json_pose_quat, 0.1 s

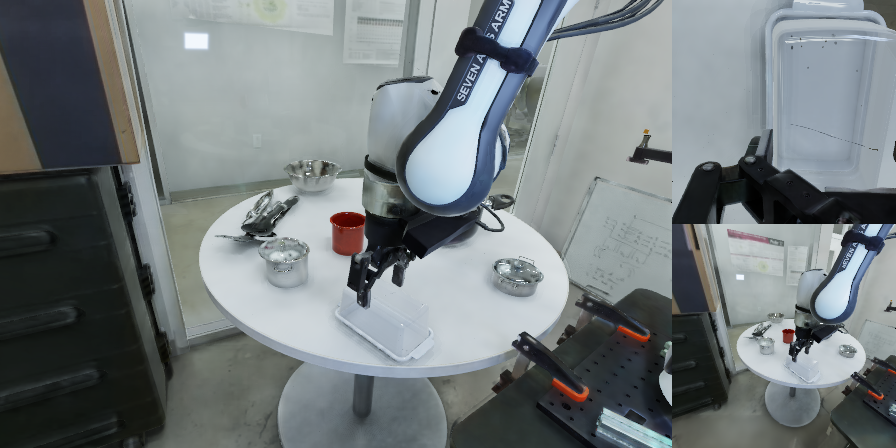R 395 208 75, 1 1 -100, -18 98 0, 82. Camera 34 548 449, 74 -50 -44, -55 -83 2
{"arm": {"position": [0.395, 0.208, 0.075], "rotation": [0.004, -0.091, 0.996, 0.002], "gripper": 0.082}}

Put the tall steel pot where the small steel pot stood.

{"arm": {"position": [0.401, 0.211, 0.107], "rotation": [-0.020, -0.170, 0.985, -0.005]}}
